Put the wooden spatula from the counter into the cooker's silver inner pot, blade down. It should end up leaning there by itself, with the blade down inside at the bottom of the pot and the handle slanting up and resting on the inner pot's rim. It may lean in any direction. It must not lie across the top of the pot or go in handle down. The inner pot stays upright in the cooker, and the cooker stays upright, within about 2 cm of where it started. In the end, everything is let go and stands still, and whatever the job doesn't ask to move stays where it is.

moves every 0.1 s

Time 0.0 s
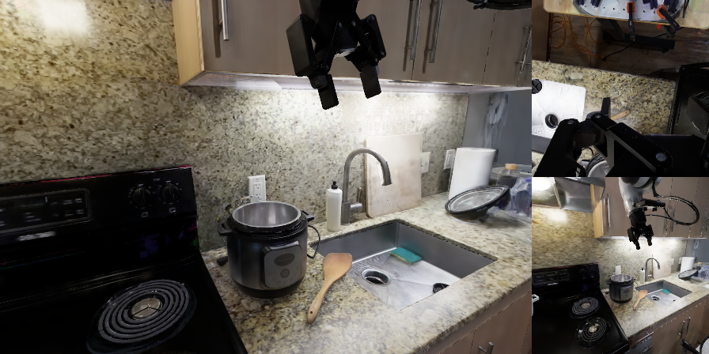C514 R528498338528595490420518443085e594436261

R502513507501503501500
R503526515501506503500
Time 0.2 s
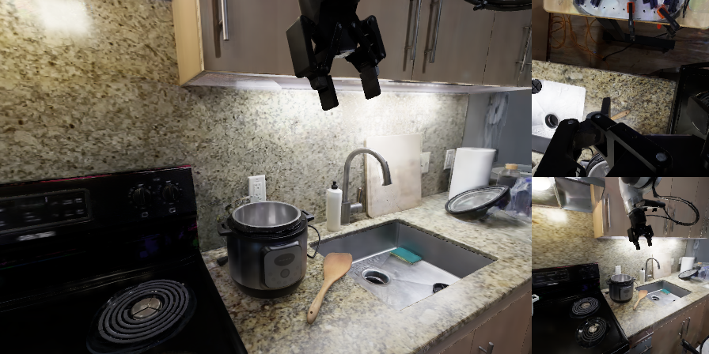C514 R528499338528596490420518443085e594436261

R503525515501506503500
R505531518501508503500
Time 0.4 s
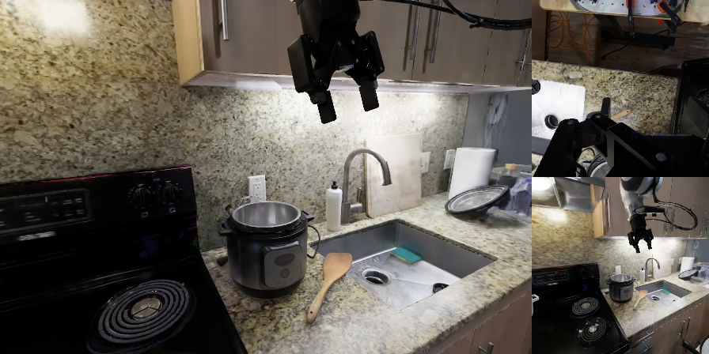C514 R529504341527596490418517445085e594436262

R505534520502509504500
R504539522502511505500
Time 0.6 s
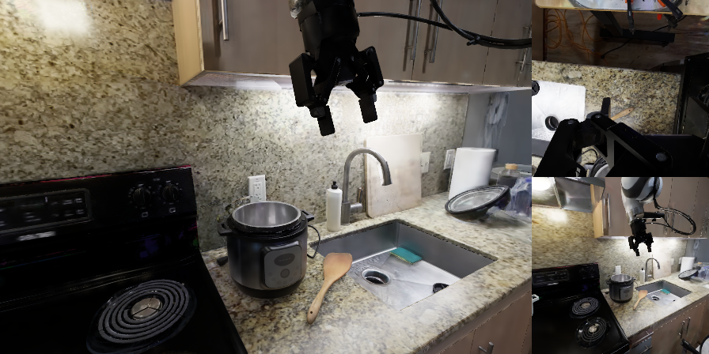C514 R530509344525596490416517448085e594436263

R504530516502509504500
R504532516502510505500
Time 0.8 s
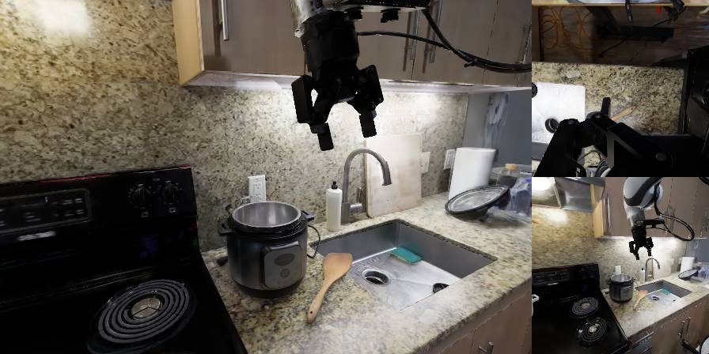C514 R531514346524597490414516452085e593436263

R503533518502510506500
R503539521502512506500
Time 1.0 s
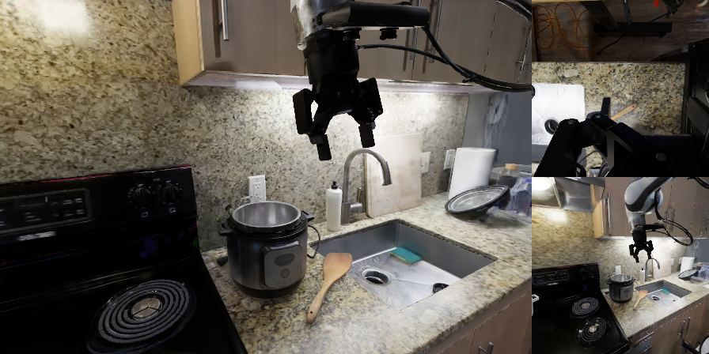C514 R531518349521597490412515456085e593436264

R503530516502509505500
R503532517502510505500
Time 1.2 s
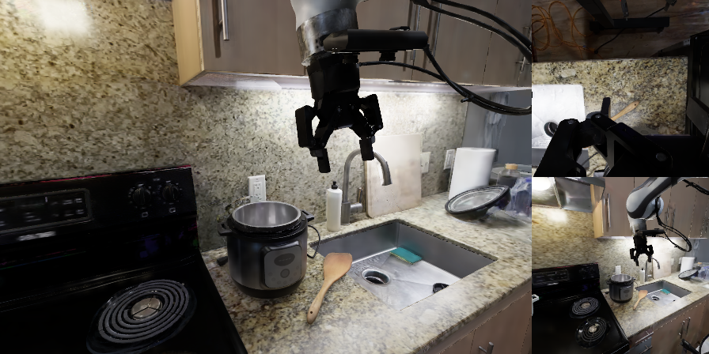C514 R532524352519598490410513459085e593435266

R502534518502511505500
R502539521502513506500
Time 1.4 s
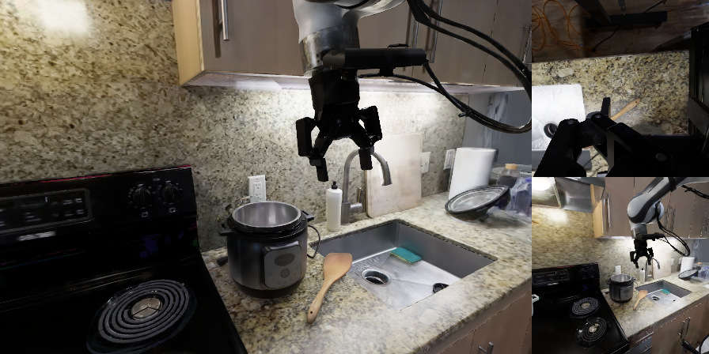C514 R532529354516598490408512464085e592435267

R502530516502510505500
R502532517502511505500
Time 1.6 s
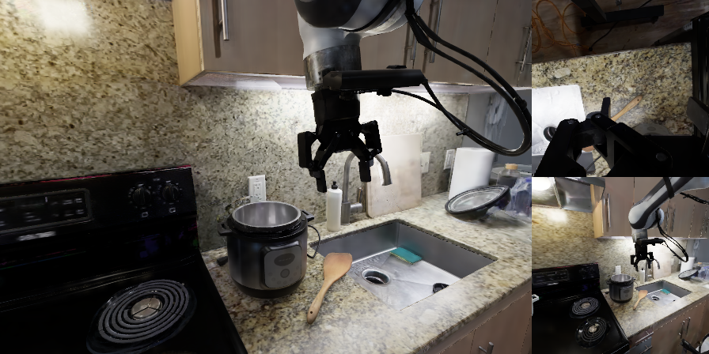C514 R533534357514599490406510468085e591435269

R502534518502512506500
R502539520503513506500
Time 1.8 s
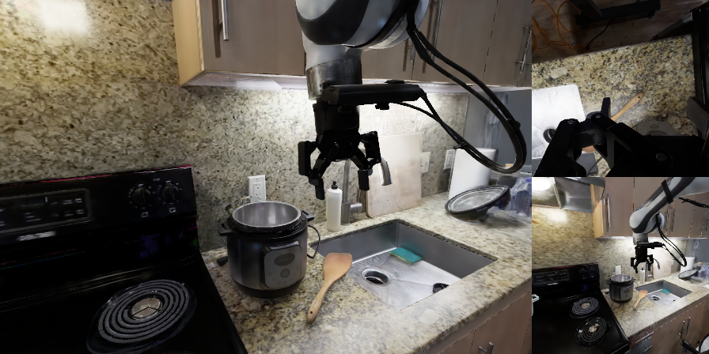C514 R533539359511599491404508473085e591435271

R502530516502510505500
R502532516502511505500
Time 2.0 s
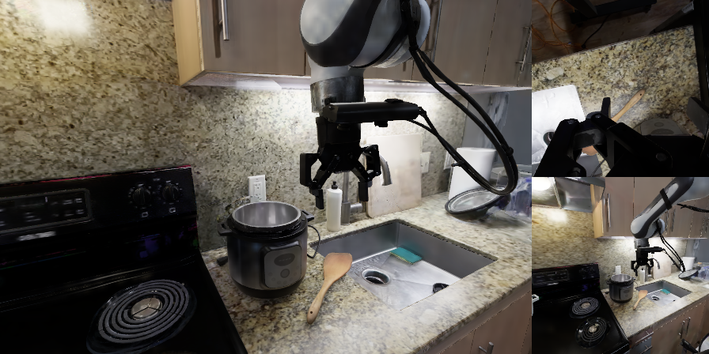C514 R533544362509599492403507477085e590436273

R501534518502512506500
R501539521503514506500
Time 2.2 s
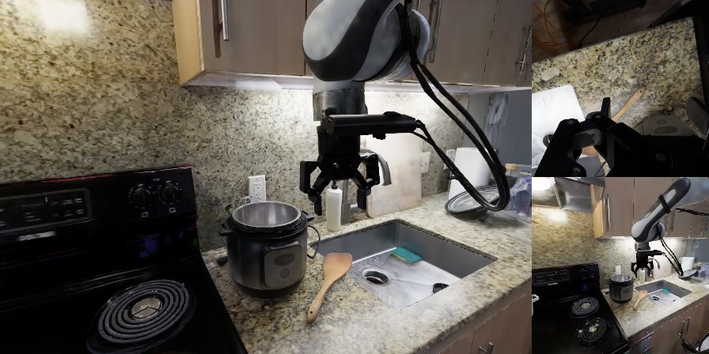C514 R533549364506600492402504482085e589436276

R502531516502511505500
R502533516502512505500
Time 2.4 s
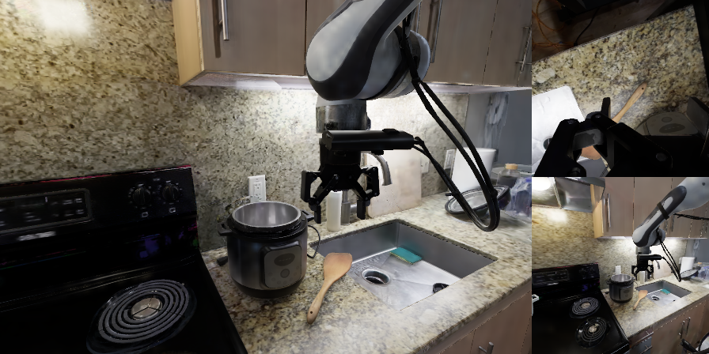C514 R534554367503600493401502487085e588436279

R501535518502513506500
R501540521503515507500
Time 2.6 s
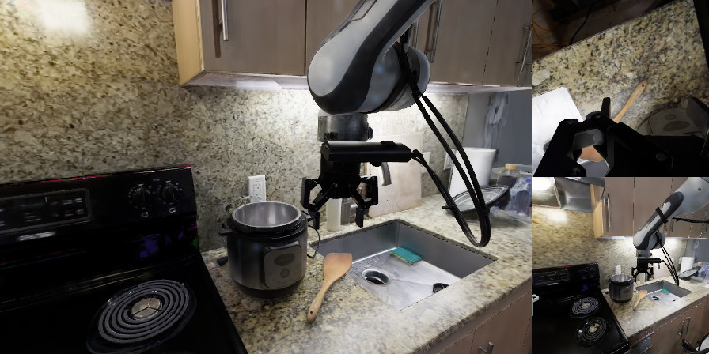C514 R533559369500600494400500493085e587436282

R501531516502512505500
R501534516502513505500
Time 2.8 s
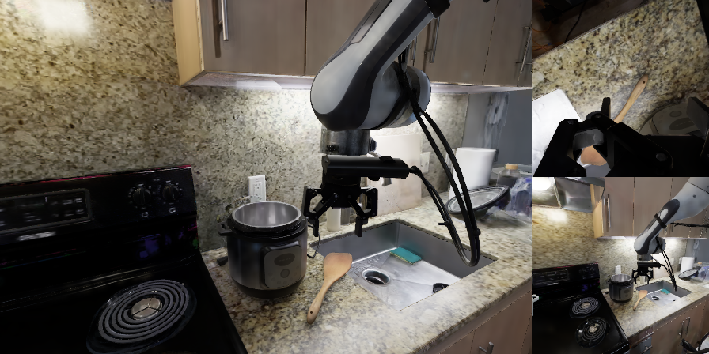C514 R534565371497600495400497498085e586437285

R499535517503515506500
R499539519503517507500
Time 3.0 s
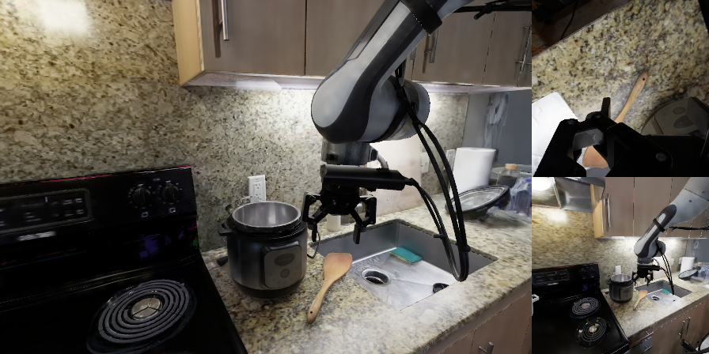C514 R533569373494600497400494505085e585438289

R500545520503518508500
R500547520503519508500
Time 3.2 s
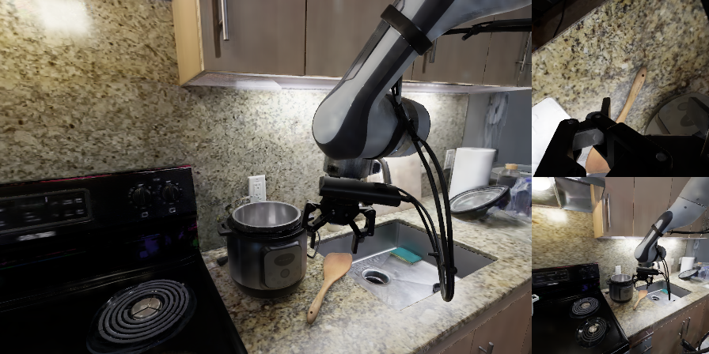C514 R533576376490599499401490513085e583440293

R500543518503518507500
R499541516503518507500
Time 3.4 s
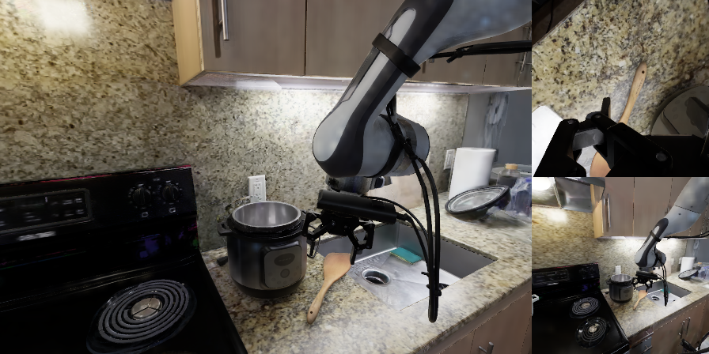C514 R533582378486599502403486521085e581442298

R498536515503517507500
R497532513503516507500
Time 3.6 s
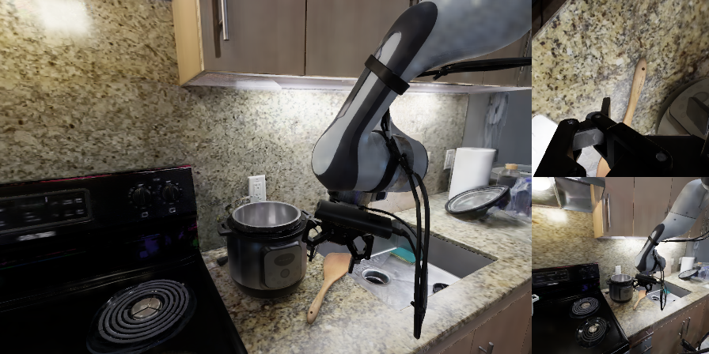C514 R532588380483598504406483529085e579444303

R497524510503512505500
R497520508503510504500
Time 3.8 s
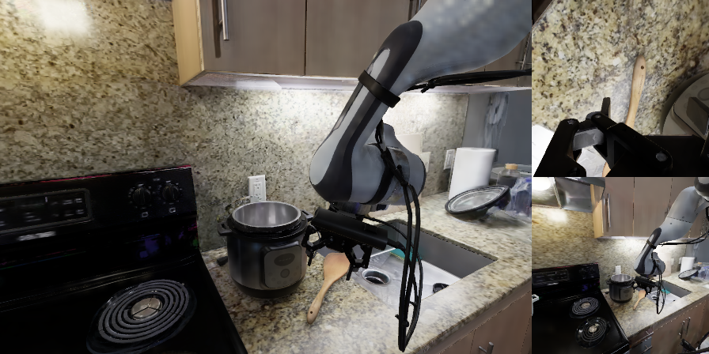C514 R532592381481598507408480535085e578446306

R497516507503508504500
R497514506502508504500
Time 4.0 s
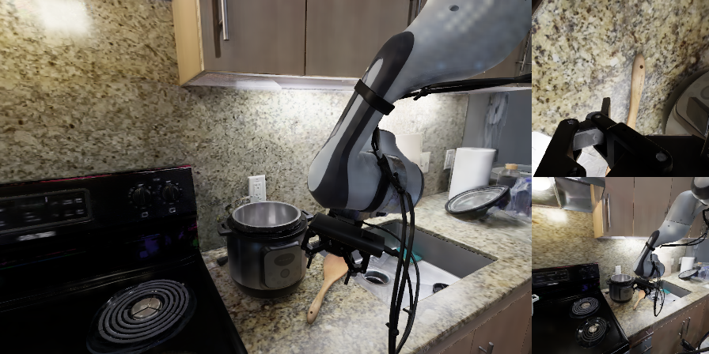C514 R531594382480598508411478539085e577447308

R498512506502507504500
R499511506502505503500
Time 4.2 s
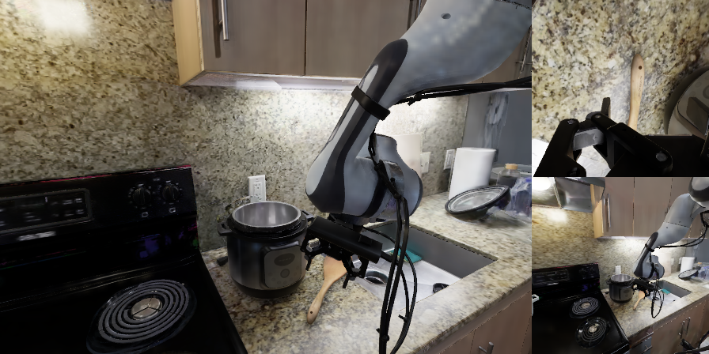C514 R531596382479597510413476542085e577448310

R499510506502504503500
R499510506502504503500
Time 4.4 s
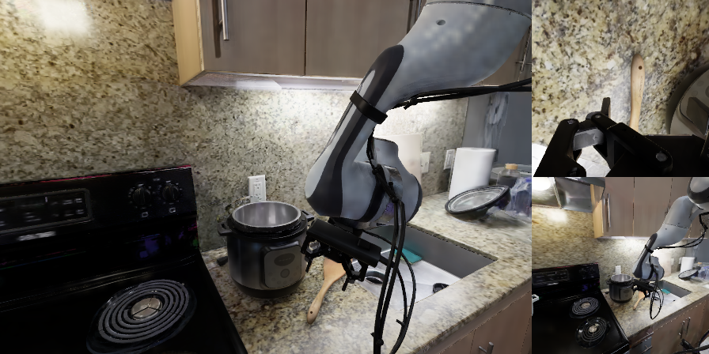C514 R531598382478597511414475544085e577449312

R499509506502504503500
R499507506502503502500
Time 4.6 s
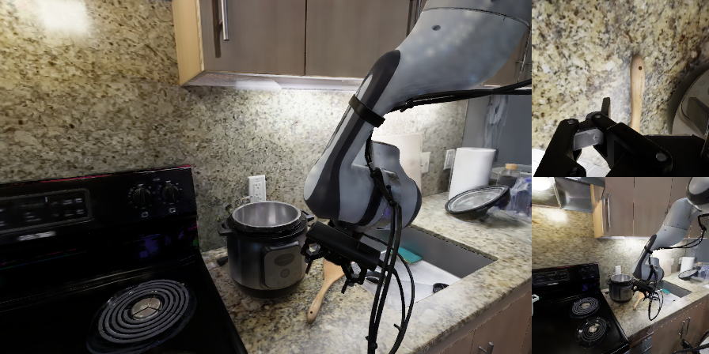C514 R531599382477597512415474546085e577450313

R499504506
R499501506
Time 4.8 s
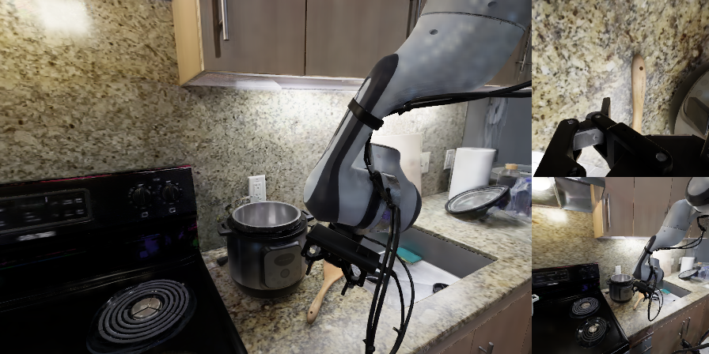C514 R531600382477597512416474547085e577450314

R499499506
R499499506
